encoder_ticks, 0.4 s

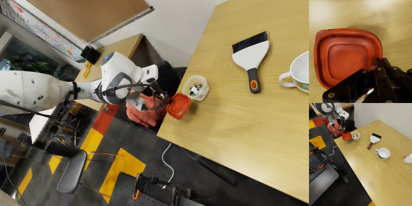R joints 18 25 -16 -127 15 153 14, 557 6 122, 3 2 -100, 44 90 3, 6. Camera 239 -514 631, 37 72 -59, 26 -69 -67
2248,2332,1861,607,2219,3783,2208,6

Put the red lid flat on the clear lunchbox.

2211,2434,1859,804,2202,3667,2173,0
